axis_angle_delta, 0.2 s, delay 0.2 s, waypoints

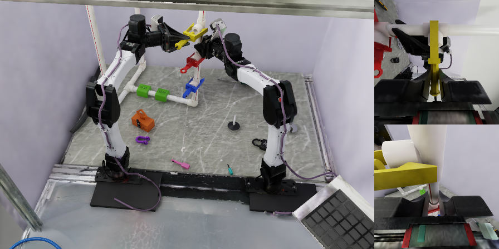R 449 18 361, 69 72 5, 73 -69 -3, 25. L 349 64 447, 40 -92 -5, -1 -5 100, 20. Camera -740 -45 1165, 67 7 -74, 9 -100 -1

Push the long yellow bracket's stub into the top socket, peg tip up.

right position: 0.0 0.0 0.0; rotation: -0.04 -0.06 1.00 0.9; gripper: 0.0
left position: 0.2 -0.3 0.1; rotation: 0.15 -0.50 0.85 1.2; gripper: 0.0
